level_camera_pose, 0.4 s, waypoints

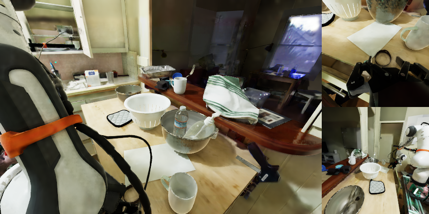R -82 459 245, 44 62 65, 83 1 -56, 87. Camera 473, 1 46 89, 100 -3 0
R479615311544562565583501444087

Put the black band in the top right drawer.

R479614312544561566583501444087
